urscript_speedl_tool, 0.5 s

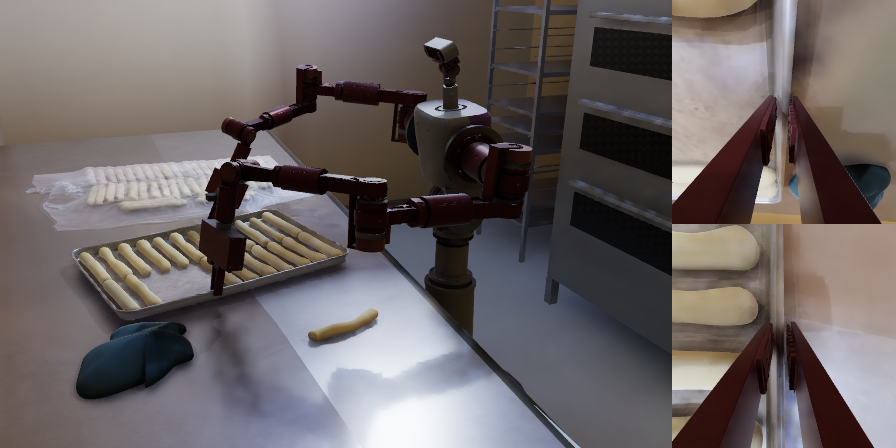R -391 738 2040, -41 88 -24, -56 -4 83, 10. L -296 739 1552, -15 98 -11, 56 -1 -83, 9. Base. Camera 777, 0 34 94, 100 0 0

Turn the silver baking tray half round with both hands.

speedl(in_tool([0.007, 0.022, 0.004, 0.08, 0.00, -0.12]), a=5) # right
rq_move(255) # right
speedl(in_tool([0.055, 0.003, -0.010, -0.03, 0.01, -0.14]), a=5) # left
rq_move(255) # left
set_base([0.000, 0.000, 0.000])
